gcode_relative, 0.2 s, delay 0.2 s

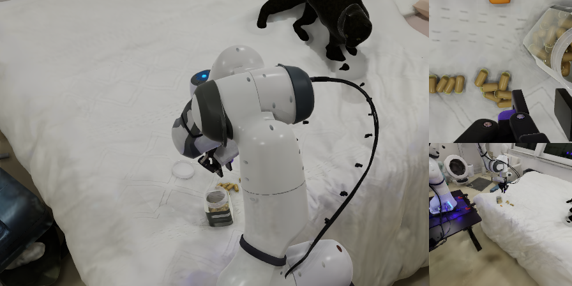R 564 -147 161, 3 -17 -98, -24 95 -17, 27. Camera -607 420 1454, 67 -31 -68, -42 -91 0

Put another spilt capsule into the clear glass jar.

G91 G1 X12.7 Y-11.7 Z-18.1 A1.8 B-0.3 C-2.3 S26.5
